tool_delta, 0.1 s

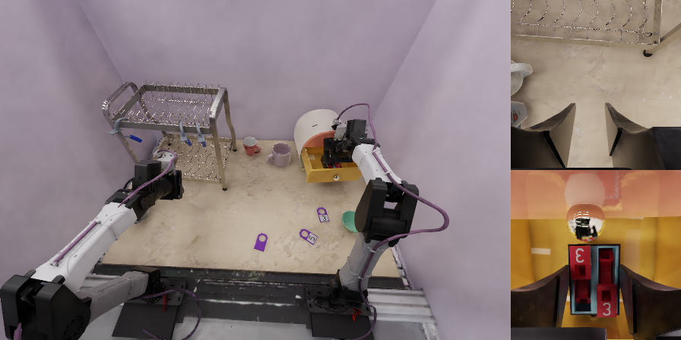R 323 644 580, -5 75 66, 100 2 6, 61. L -306 634 423, 4 66 75, 100 0 -6, 38. Camera 801, -1 78 63, 100 1 0

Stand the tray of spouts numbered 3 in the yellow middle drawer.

R502499500500504500489 L500500500500500500499
